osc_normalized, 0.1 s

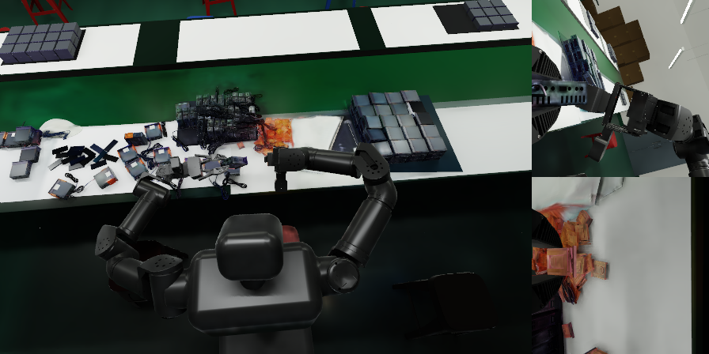R 559 -107 108, 57 3 -82, 0 100 4, 28. L 484 95 220, 10 -99 0, -94 -10 -31, 28. Camera -140 -38 1232, 48 -2 -88, -8 -100 -2

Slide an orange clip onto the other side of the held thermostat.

[-0.029, 0.019, 0.042, 0.015, -0.076, 0.080, 1.00, 0.000, 0.000, 0.000, 0.000, 0.000, 0.000, 1.00]
